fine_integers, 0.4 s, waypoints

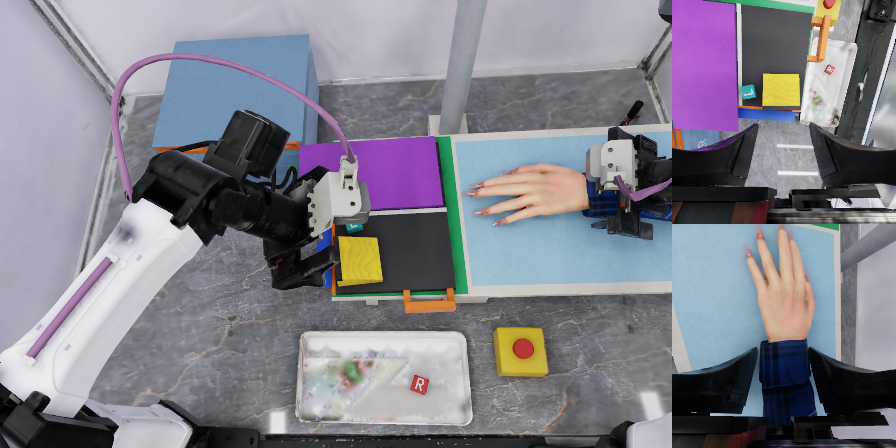R 368 -298 169, 26 65 -71, 95 -5 31, 80. L 254 104 216, 7 -60 -80, -99 -16 3, 79. Camera -4 4 835, 43 11 -89, 6 -99 -10
36844,-29795,16881,-18277,-19575,-10234,7987,25433,10399,21572,20058,-16889,6459,7943

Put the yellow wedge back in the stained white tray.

35395,-29168,21099,-18132,-19458,-10111,8120,26142,6953,21225,19913,-17295,6768,8000
